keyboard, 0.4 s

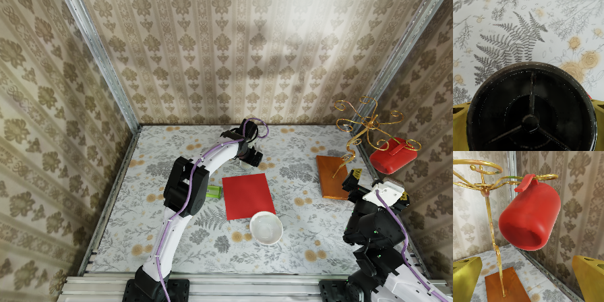R 428 531 317, 58 -10 81, 81 0 -58, 92. L 78 738 567, 25 87 42, 86 0 -51, 87. Camera 811, -1 78 63, 100 1 0

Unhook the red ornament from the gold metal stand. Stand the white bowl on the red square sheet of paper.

L> a13 r47 s24
